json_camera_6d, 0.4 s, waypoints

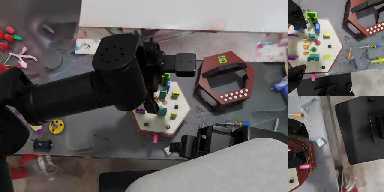R 108 169 756, -19 24 95, -96 -24 -14, 21. L 45 2 748, 27 40 88, -14 92 -37, 81. Camera 914, 0 -31 -95
{"right": {"position": [0.108, 0.169, 0.756], "rotation": [-0.193, 0.941, -0.277, -0.962, -0.237, -0.135], "gripper": 0.021}, "left": {"position": [0.045, 0.002, 0.748], "rotation": [0.953, 0.018, -0.304, -0.136, 0.918, -0.373], "gripper": 0.081}}

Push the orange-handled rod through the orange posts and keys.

{"right": {"position": [0.214, 0.132, 0.849], "rotation": [-0.292, 0.940, -0.178, -0.956, -0.279, 0.096], "gripper": 0.023}, "left": {"position": [0.045, 0.002, 0.748], "rotation": [0.953, 0.016, -0.303, -0.135, 0.918, -0.374], "gripper": 0.081}}
